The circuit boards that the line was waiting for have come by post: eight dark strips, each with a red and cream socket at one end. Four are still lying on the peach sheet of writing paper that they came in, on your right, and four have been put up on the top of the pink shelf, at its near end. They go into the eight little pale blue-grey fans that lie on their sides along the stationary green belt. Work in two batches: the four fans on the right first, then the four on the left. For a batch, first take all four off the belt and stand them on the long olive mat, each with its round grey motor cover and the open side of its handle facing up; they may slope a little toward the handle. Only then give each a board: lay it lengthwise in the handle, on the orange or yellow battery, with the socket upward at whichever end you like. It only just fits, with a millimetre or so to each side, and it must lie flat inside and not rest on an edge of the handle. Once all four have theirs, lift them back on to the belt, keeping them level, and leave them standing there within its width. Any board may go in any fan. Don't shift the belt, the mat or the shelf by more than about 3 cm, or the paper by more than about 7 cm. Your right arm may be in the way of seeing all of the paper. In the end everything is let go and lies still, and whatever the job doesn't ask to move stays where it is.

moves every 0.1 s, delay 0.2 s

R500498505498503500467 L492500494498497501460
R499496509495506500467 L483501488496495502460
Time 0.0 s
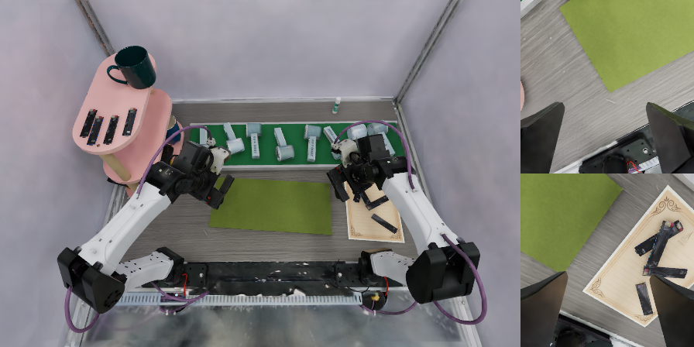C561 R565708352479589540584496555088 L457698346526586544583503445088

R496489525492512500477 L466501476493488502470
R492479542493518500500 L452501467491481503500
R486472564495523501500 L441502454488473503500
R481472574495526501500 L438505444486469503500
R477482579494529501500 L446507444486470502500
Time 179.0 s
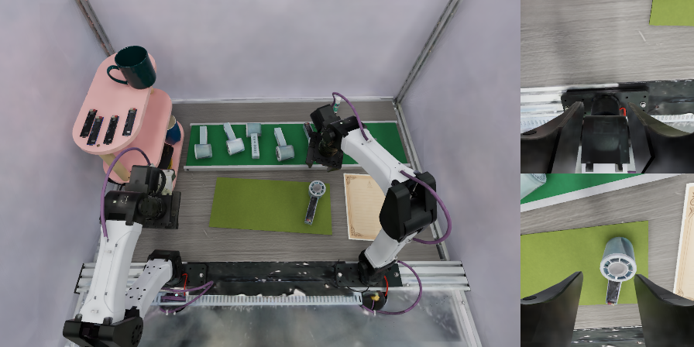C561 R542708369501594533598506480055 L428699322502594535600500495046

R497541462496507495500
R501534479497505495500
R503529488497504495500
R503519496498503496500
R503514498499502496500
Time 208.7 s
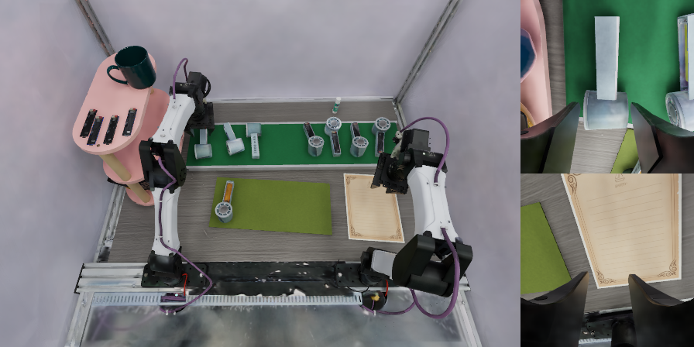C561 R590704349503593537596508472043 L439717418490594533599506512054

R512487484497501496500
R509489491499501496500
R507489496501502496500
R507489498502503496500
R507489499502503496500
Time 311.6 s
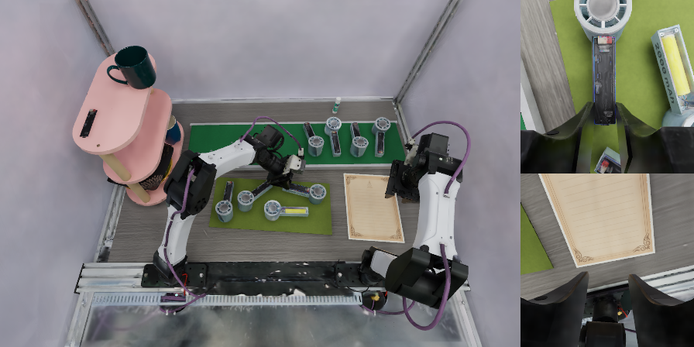C561 R596699340509594532596500471043 L522727365573564476470499405022

L500502500
L500502500
L500502500
hold
hold
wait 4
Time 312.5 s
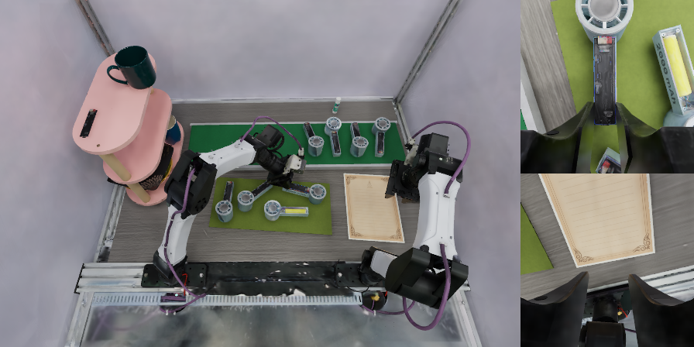C561 R596699340509594532596500471043 L522727365573564476470499405022

L500500500500499500514
L500500499500499500512
L500500499500499500510
hold
hold
hold
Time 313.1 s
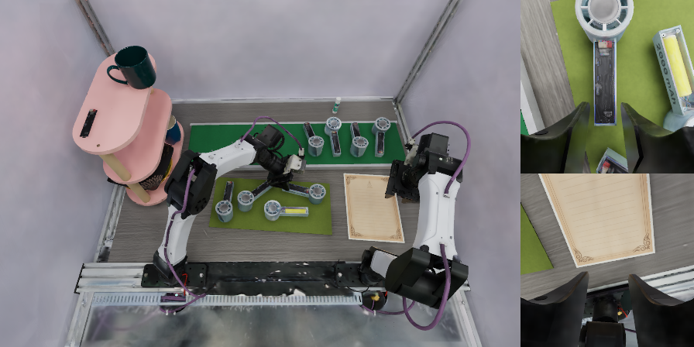C561 R596699340509594532596500471043 L522727365573564476469499405033

hold
hold
hold
L500498500
L500497501
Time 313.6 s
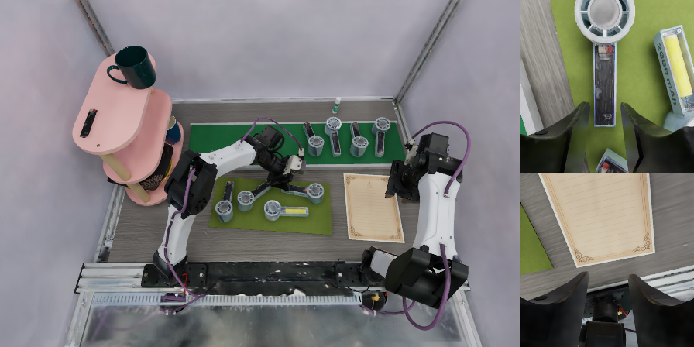C561 R596699340509594532596500471043 L522728365573564476470499405033

L500497501
L500497500
L500497500
L500497500
L500497500
L500497500
L500497500
L500497500
L500497500
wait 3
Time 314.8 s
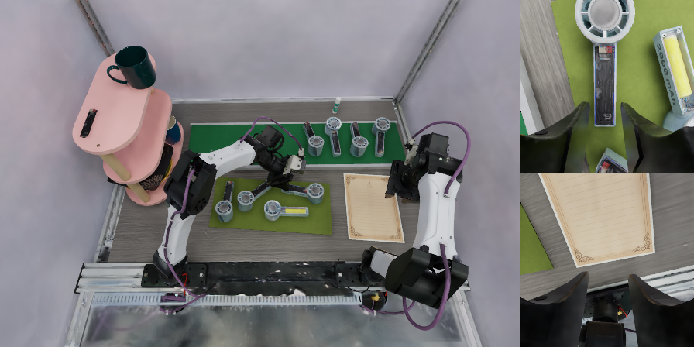C561 R596699340509594532596500471043 L522727365573564477470499405033

hold
L499499499
L497497498499501501500
L494491497498501501500
L491485497497501502500
L487470502499498503500
L484457509501495503500
L473444519503487505500
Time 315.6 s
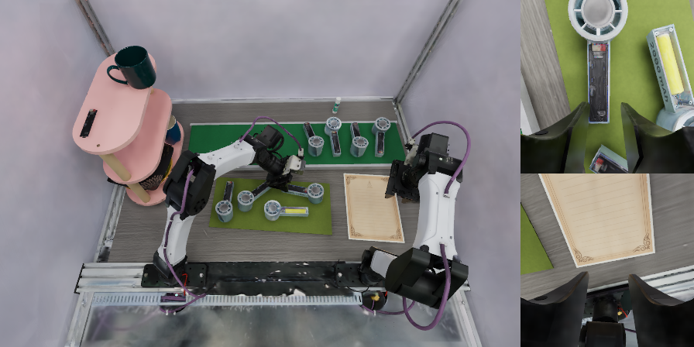C561 R596699340509594532596500471043 L521726363572565475470496405033

L463438527504480507500
L450437530504471509500
L442438530503465511500
L435442525502460510500
L432442523501457509500
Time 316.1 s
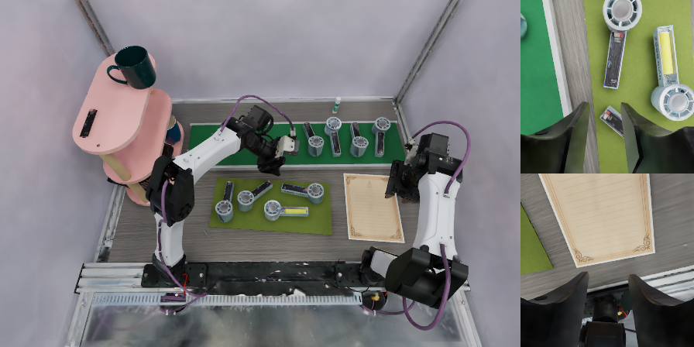C561 R596699340509594532596500471043 L511704370572569492488502401033

L429445517501454507500
L428446513501453505500
L427447507502452503500
L426447503502452501500
L425447497504451498500
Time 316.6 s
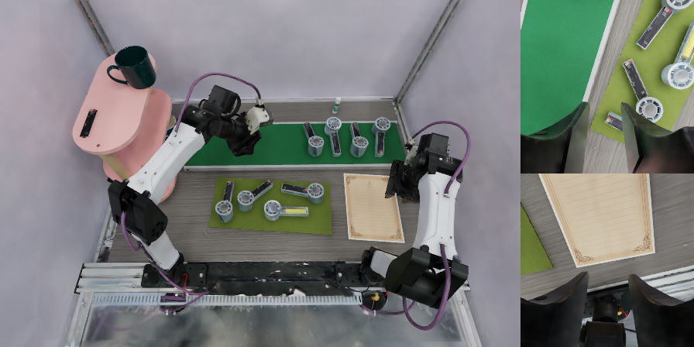C561 R596699340509594532596500471043 L487680377562572531537509407033

L425448493505451496500
L425451486506450494500
L425452481507450492500
L430456477507453490500
L434459475508456489500
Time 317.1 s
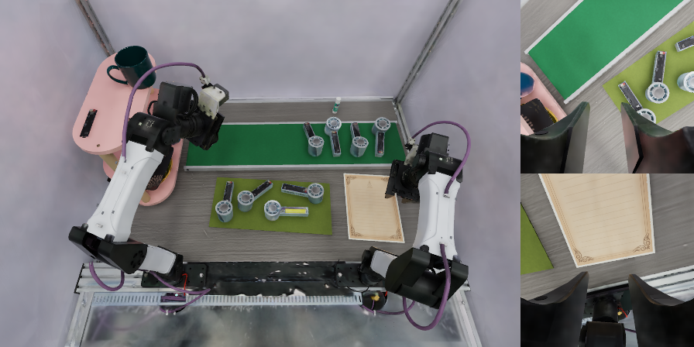C561 R596699340509594532596500471043 L460659372538566565580512442033

L441466484505465490507
L446473494503472491507
L446481516499482493505
L447490531496491495500
L440494541496498496500
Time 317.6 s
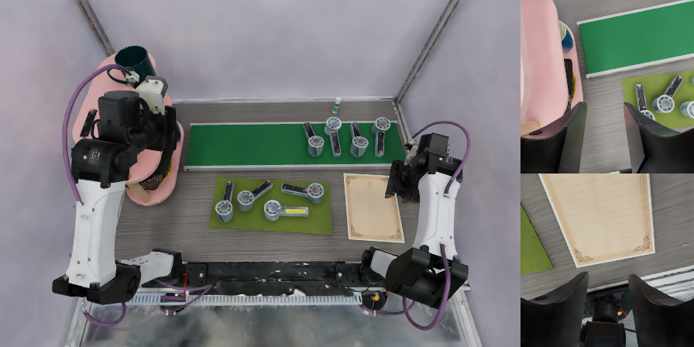C561 R596699340509594532596500471043 L436642363511554584599504485039

L434499547496503497500
L427501539499505498500
L423497530502507499500
L428493516506506501500
L432492510508506503500
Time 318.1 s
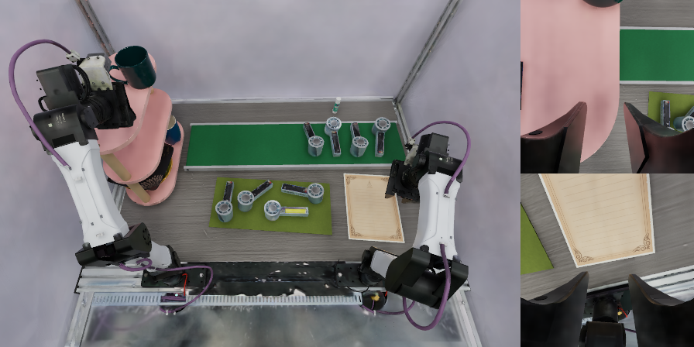C561 R596699340509594532596500471043 L406639375500557582600497501039

L447499505507505503500
L457501504506504504500
L474505506505504503500
L483509510504504503500
L489515511502504502500
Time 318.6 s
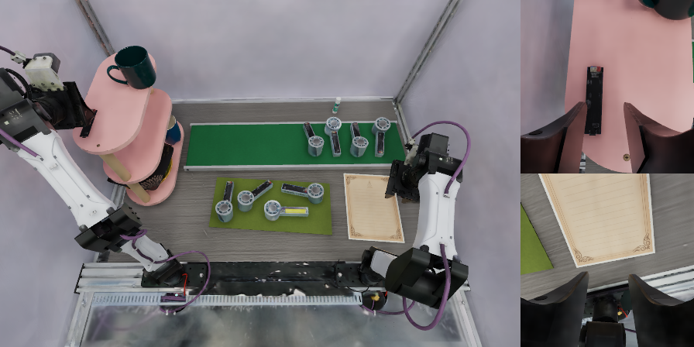C561 R596699340509594532596500471043 L383637375497552586600499504039

L492512509503503503500
L493508507504502503500
L494506506504502503500
L493503507504502503500
L492503508503502502500
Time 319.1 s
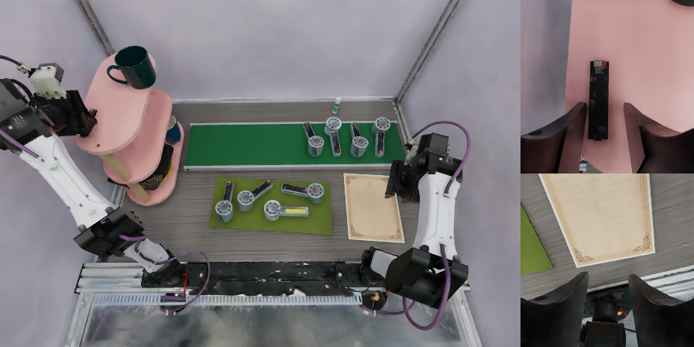C561 R596699340509594532596500471043 L381645375499553585600497502039

L492502509503502502500
L492501508503502502500
L492499507503502502500
L493498507503502502500
L493497506503502502500
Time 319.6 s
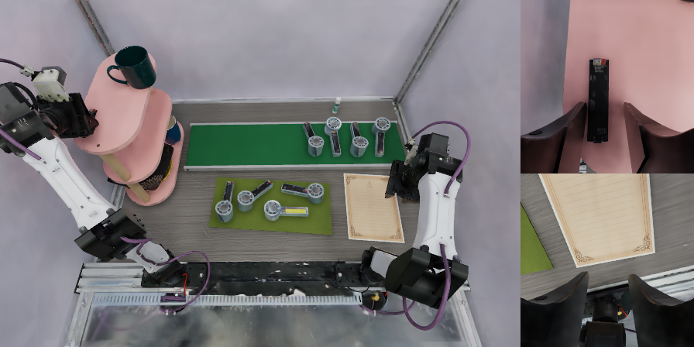C561 R596699340509594532596500471043 L381646375499552585600498502039

L493497506503502502500
L494498506502501502500
L495500505
L496501504
L497502503
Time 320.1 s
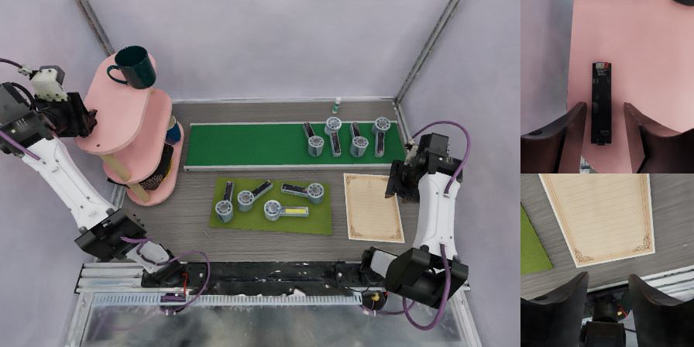C561 R596699340509594532596500471043 L380645376499550586600499501039

L498503503
L499502502
hold
L500498499
L501498499
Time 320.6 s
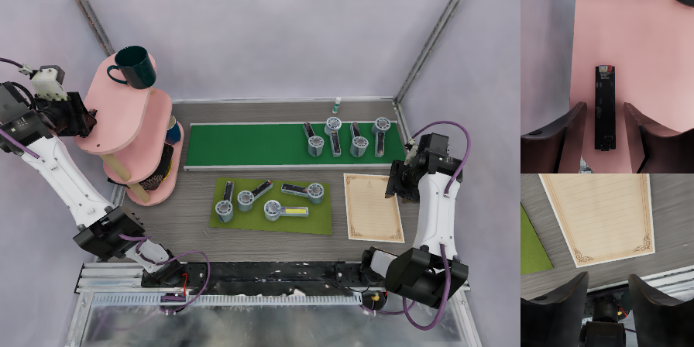C561 R596699340509594532596500471043 L379646377500551586600499501039

L501498499
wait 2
L500499500501500500500
L500500500501500501500
L500504500
L500508499
L501512497
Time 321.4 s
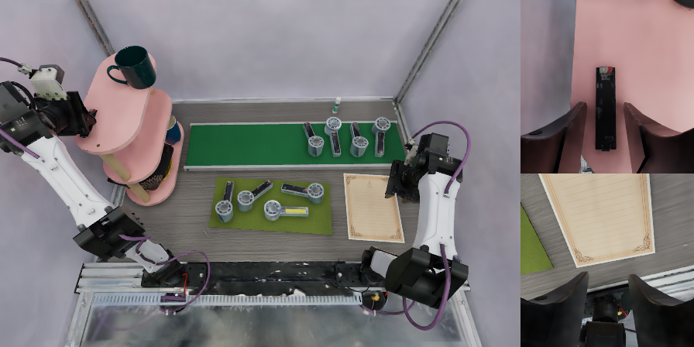C561 R596699340509594532596500471043 L379646377499550587600500501039

L501511497499500499500
L500506498
L500505498
L500505498
L500505498
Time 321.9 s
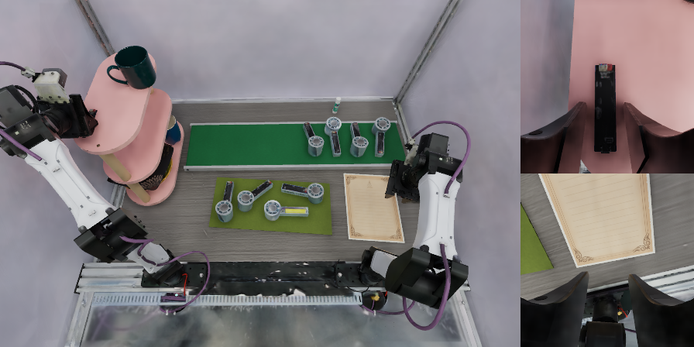C561 R596699340509594532596500471043 L379648377499550587600500501039

L500505498
L500505498
L500505498
L500505498
L500505498
L500505498
L500505498
L500505498
L500505498
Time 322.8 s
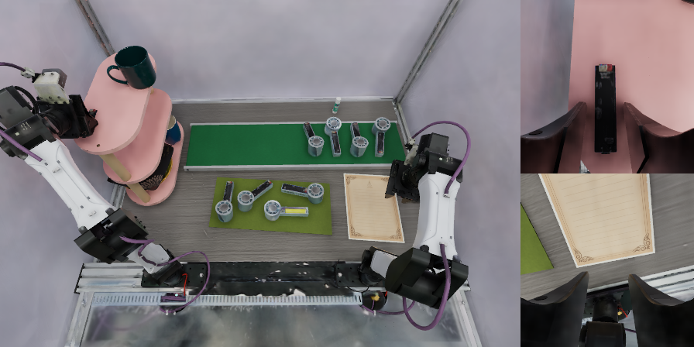C561 R596699340509594532596500471043 L379648377500549587600500500039

L500505498
L500505498
L500505498
L500505498
L500505498
L500504499
L500504499
L500504499
L500504499
L500504499
L500504499499500499469
L500504499499500499469
L499504499499499499478
L498504500499499499488
L498504500499499500488
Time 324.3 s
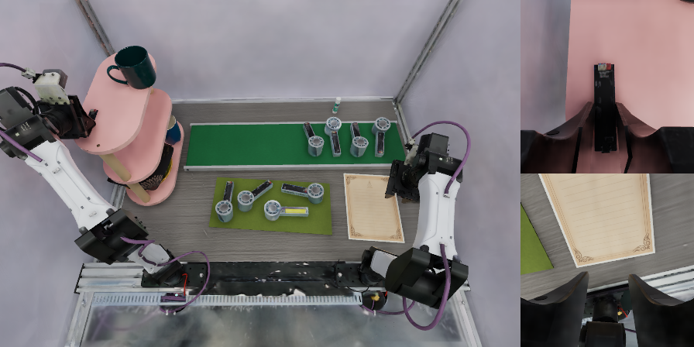C561 R596699340509594532596500471043 L380648377501549587600500499022

L498504500499499499488
L498503499
L499503499498499499490
L499501498497499498490
L499498498497499498490
L499493498497498498490
L498487499497497498490
L504481499498496500490
L509476501499495502490
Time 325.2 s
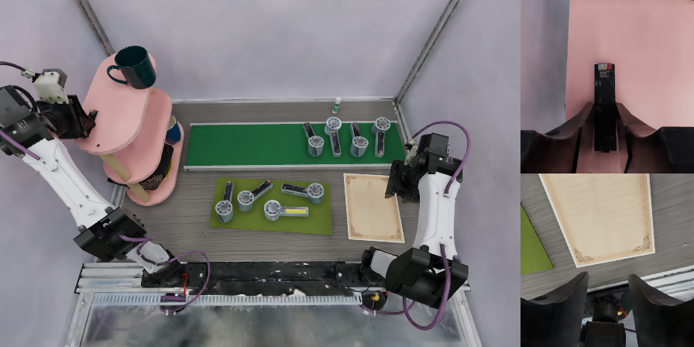C561 R596699340509594532596500471043 L379648376502552586600498499022

L527471503501494504490
L541467505503494505490
L558468502505494506490
L569467494508493506490
L574467484511492505490
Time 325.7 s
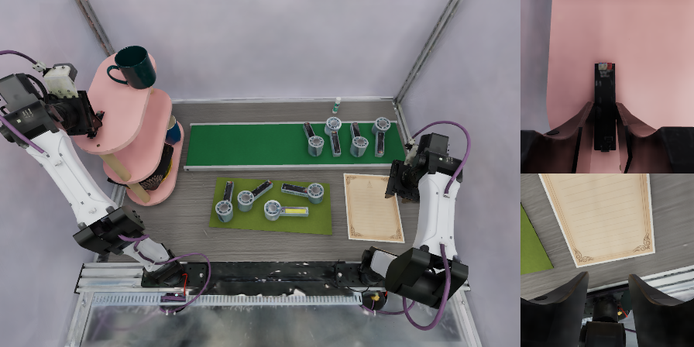C561 R596699340509594532596500471043 L387647376499561579600498503022

L572468478514491503490
L567472482517494500490
L566477488518497498490
L565483505519504495490
L568485520519510493490
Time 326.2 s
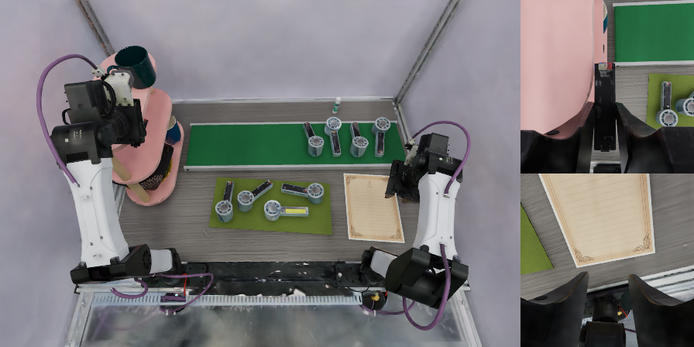C561 R596699340509594532596500471043 L421646365499563578600505497022

L569491538518516491490
L573494550516520491490
L578498553516524490490
L584501553515527490490
L589503544515530489490
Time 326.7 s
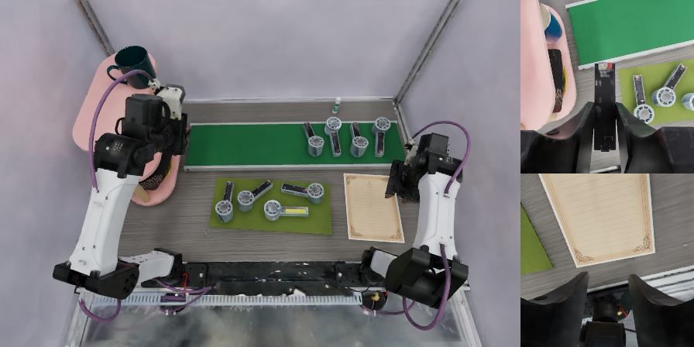C561 R596699340509594532596500471043 L446656366515563576597505476022

L592501537516532489490
L594503528516533488490
L595505521516533487490
L595507513515534486490
L595508506515534485490
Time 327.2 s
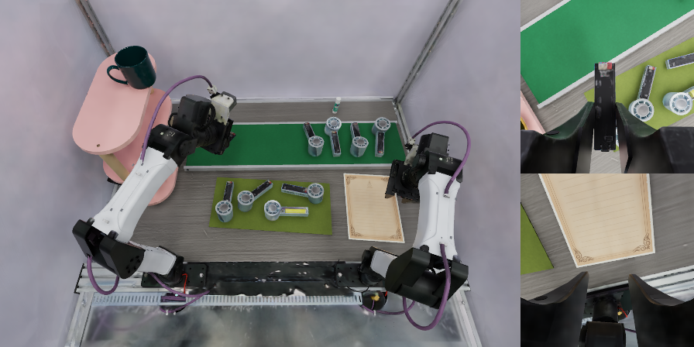C561 R596699340509594532596500471043 L473673375541565564583502445022

L593509498515534485490
L592510491514534484490
L589510483513534483490
L587510478513534482490
L582511469512534481490
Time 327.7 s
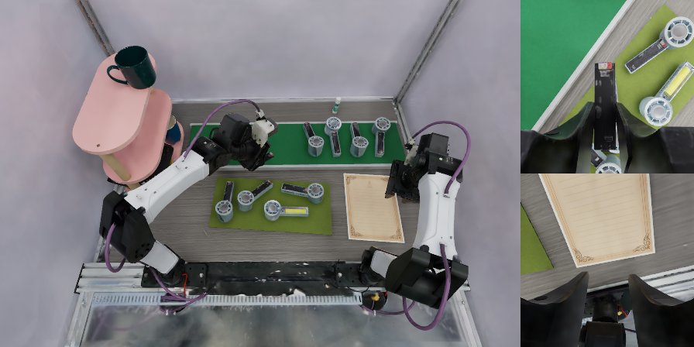C561 R596699340509594532596500471043 L500693370563565542557498418022

L580511463512534481490
L573511458511533481490
L567510456510532481490
L555506461508527481490
L546502467507523482490
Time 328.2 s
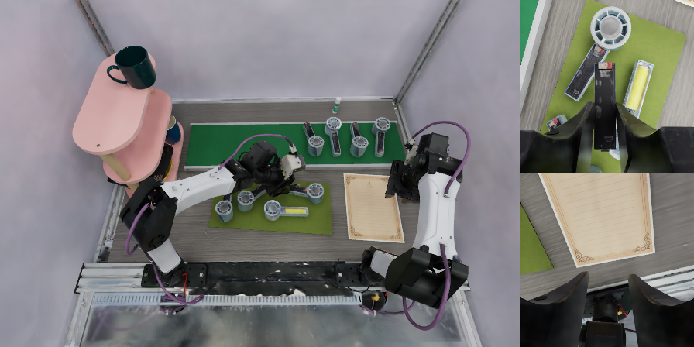C561 R596699340509594532596500471043 L520713353577563515522496403022

L535495480507517482490
L529490489507513483490
L523488497507509484490
L520486501506507484490
L518486503506505485490
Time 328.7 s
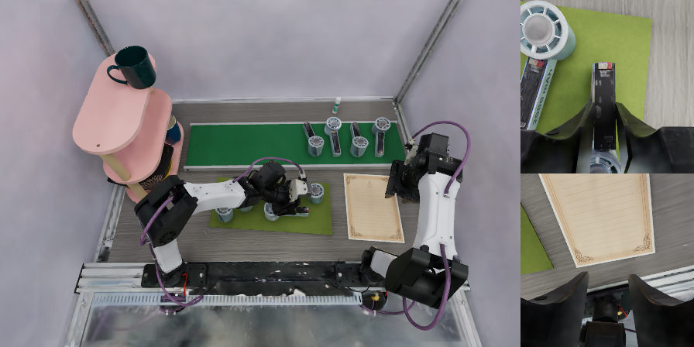C561 R596699340509594532596500471043 L526726341580560499503495400022

L518485503505505486490
L517483505505504487490
L516484505504503489490
L516484505504503489490
L515484505504503490490
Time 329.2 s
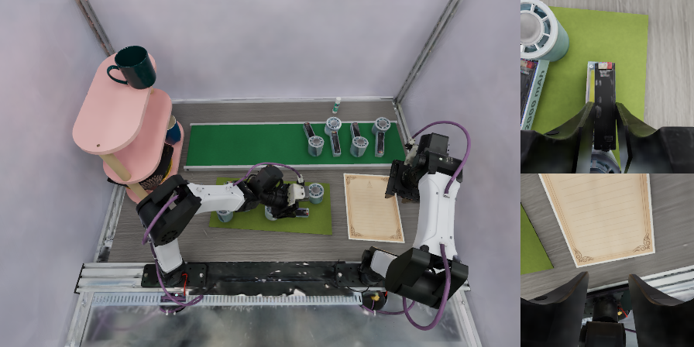C561 R596699340509594532596500471043 L526728340582557497499496400022

L515484505503503490490
L515484505503502491490
L515485505503502491490
L514485505503502491490
L513485504503502492490
